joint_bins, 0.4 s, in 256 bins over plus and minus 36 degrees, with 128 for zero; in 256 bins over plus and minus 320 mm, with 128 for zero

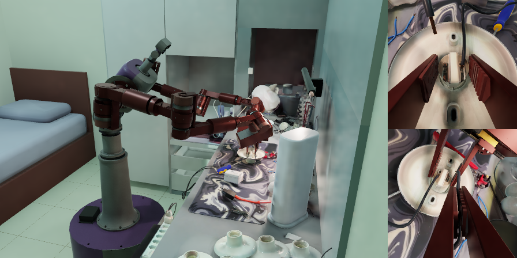R joints 33 63 3 -65 114 58 -82, 767 -112 109, 14 63 -76, 90 23 36, 2. L joints -23 98 -30 -28 83 -72 -108, 751 -62 57, -8 -71 -70, -99 11 0, 33. Base. Camera 618 -1658 754, -9 93 -34, 99 10 0

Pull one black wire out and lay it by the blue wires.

127 131 133 135 120 134 148 0 128 128 128 128 128 128 128 0 128 128 128
